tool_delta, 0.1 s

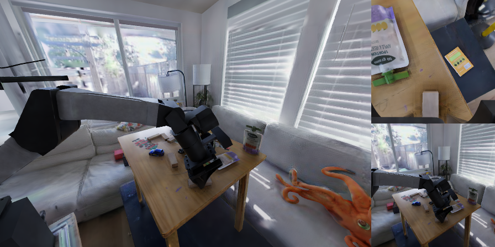R 34 335 325, 46 88 7, 15 0 -99, 52. Camera 355, -1 38 93, 100 3 0

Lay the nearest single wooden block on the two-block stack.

R502500498500501500500
